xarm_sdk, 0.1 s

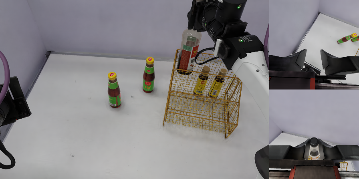R 532 -134 411, 96 26 -6, 26 -97 1, 30. L 183 359 322, 78 40 -48, 45 -89 0, 54. Camera -107 -1 777, 64 7 -77, 10 -100 0
right.set_servo_cartesian([531.6, -134.4, 410.8, 174.9, -86.7, 20.3])
right.set_gripper_position(300)
left.set_servo_cartesian([183.2, 359.1, 322.0, -179.6, -61.4, 26.5])
left.set_gripper_position(543)

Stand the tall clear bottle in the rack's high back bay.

right.set_servo_cartesian([519.2, -138.3, 413.3, 170.4, -88.1, 24.3])
right.set_gripper_position(0)
left.set_servo_cartesian([183.2, 359.1, 321.8, -179.5, -61.3, 26.4])
left.set_gripper_position(548)
